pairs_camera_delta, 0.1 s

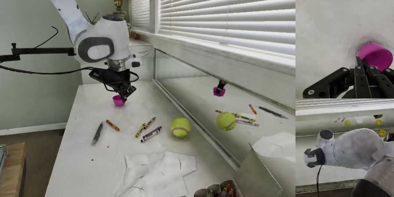R -102 2 832, 2 74 67, -83 -37 43, 4. Camera 344, 0 -93 -37

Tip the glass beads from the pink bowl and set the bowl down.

position x=+1 y=+1 z=-2 rotation rx=-0.2 ry=+0.3 rz=+0.2 grip=-4
